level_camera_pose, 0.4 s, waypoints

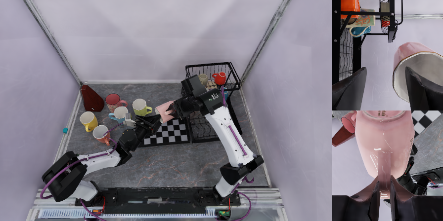R 19 654 406, -39 83 40, 42 55 -73, 14. L -36 757 423, 51 1 86, -1 -100 1, 58. Camera 981, 0 85 53, 100 0 0
R505664352461583540542555427014 L491689356551501586499400501058

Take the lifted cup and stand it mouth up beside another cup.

R505664352461583540542555427000 L494686358551498586497400499058
